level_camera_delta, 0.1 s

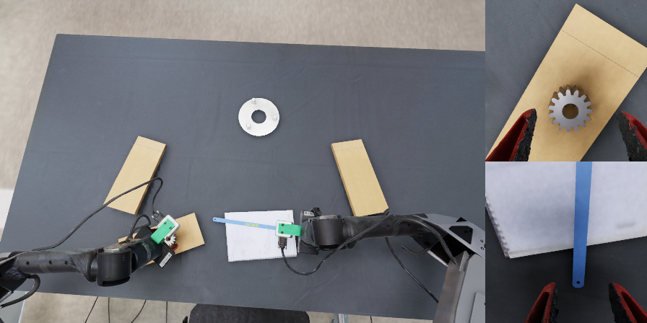R 166 815 -12, -5 100 1, 13 0 99, 39. L -226 799 -33, 18 97 18, 76 -2 -65, 59. Camera 872, -1 97 24, 100 1 0

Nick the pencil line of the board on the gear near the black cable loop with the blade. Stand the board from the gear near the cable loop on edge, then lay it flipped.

R500500500500500500501 L489475505499492494521
